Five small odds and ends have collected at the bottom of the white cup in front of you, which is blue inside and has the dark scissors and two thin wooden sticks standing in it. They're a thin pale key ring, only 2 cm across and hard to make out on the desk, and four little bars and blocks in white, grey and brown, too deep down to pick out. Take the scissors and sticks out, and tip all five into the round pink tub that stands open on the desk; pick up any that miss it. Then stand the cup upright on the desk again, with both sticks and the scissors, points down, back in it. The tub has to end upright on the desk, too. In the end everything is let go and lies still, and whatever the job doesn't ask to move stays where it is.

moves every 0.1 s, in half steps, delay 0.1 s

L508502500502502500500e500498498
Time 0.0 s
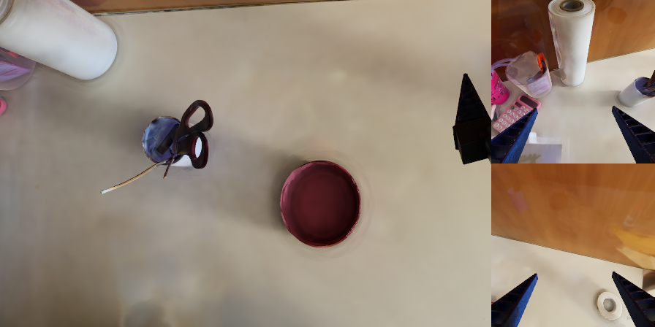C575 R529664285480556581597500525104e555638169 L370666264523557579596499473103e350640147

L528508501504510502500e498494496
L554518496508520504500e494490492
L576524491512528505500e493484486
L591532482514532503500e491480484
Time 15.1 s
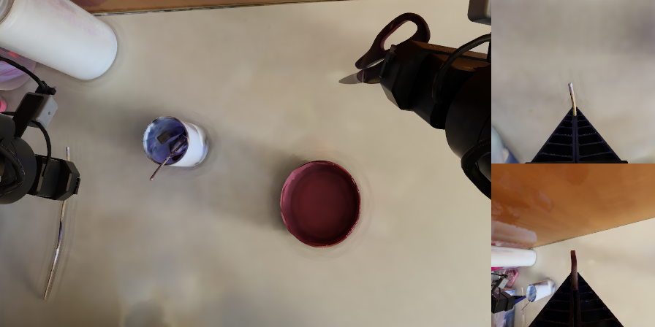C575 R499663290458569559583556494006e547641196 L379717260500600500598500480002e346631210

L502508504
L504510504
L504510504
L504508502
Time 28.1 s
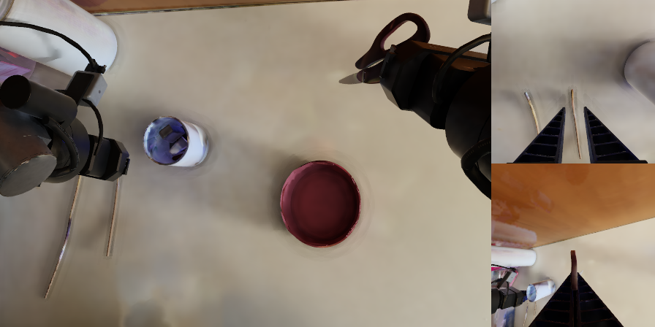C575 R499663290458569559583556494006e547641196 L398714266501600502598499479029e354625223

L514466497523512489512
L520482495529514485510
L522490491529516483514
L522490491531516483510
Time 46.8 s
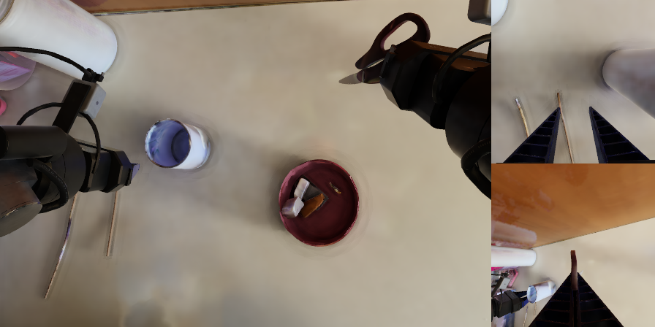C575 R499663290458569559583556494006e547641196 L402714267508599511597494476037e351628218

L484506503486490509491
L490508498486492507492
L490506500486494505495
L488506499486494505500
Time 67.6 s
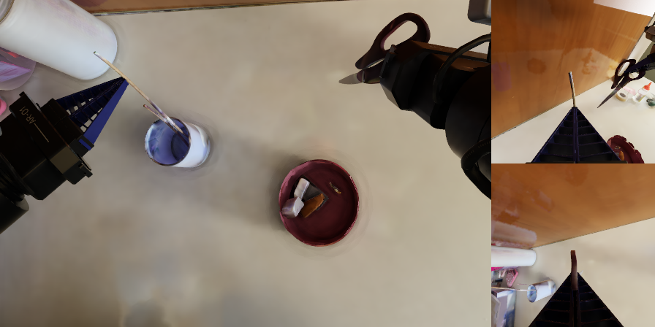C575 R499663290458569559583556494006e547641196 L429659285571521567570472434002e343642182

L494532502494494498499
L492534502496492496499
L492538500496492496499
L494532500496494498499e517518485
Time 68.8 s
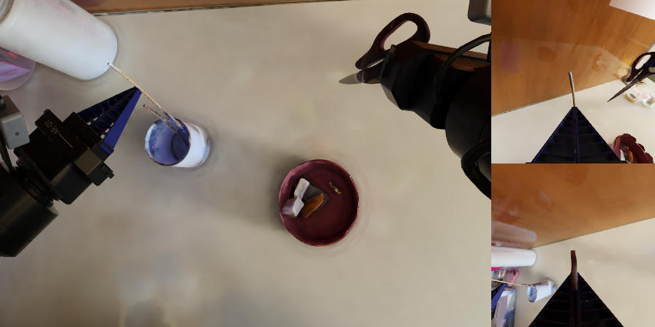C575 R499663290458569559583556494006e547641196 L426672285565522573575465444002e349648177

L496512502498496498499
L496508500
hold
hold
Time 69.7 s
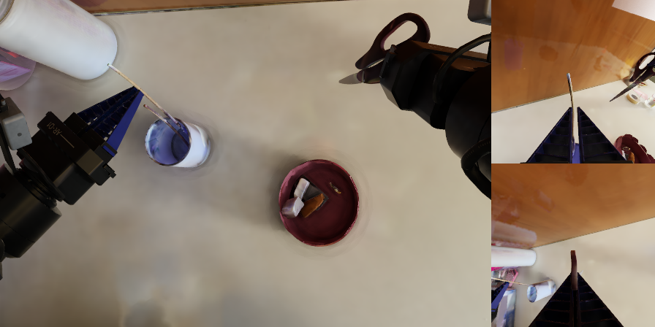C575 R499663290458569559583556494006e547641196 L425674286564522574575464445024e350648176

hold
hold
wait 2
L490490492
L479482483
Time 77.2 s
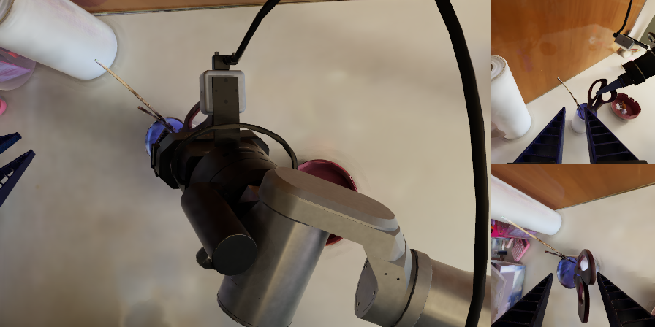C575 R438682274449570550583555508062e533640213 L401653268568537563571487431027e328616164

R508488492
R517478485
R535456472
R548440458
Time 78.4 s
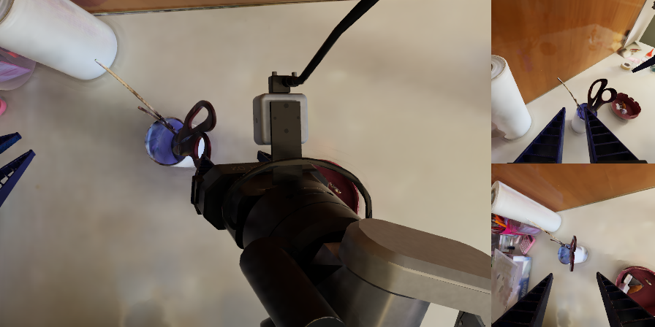C575 R456663264449570550583555508062e550630207 L401653268568537563571487431027e328616164

hold
hold
hold
hold
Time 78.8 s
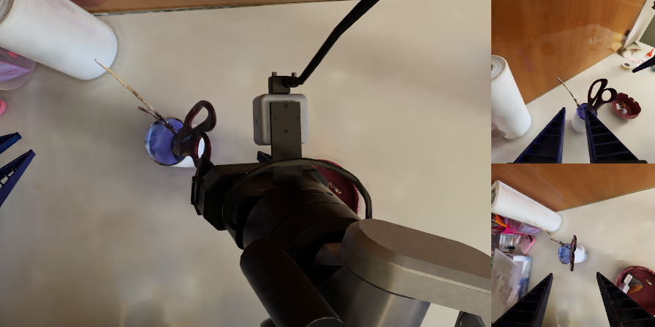C575 R456663264449570550583555508062e550630207 L401653268568537563571487431027e328616164

hold
hold
hold
hold
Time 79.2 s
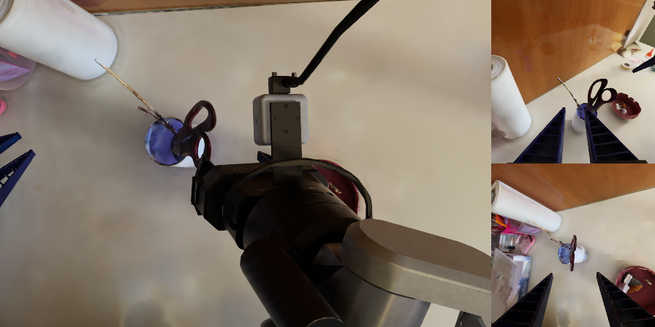C575 R456663264449570550583555508062e550630207 L401653268568537563571487431027e328616164

hold
hold
hold
hold
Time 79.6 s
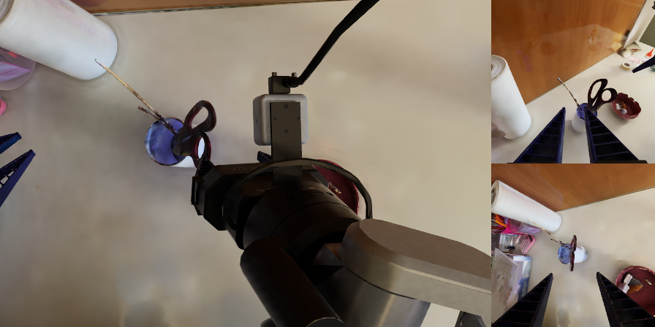C575 R456663264449570550583555508062e550630207 L401653268568537563571487431027e328616164

done
